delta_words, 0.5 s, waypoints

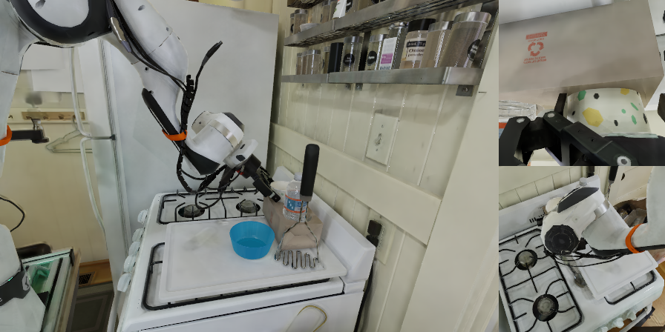R 113 342 734, 74 67 0, 3 -3 100, 87. Camera 493, 2 32 95, 100 -6 0

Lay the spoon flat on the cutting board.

R left 127 up 20 away 7 tipnear 5 ccw 5 tipleft 14 close 43
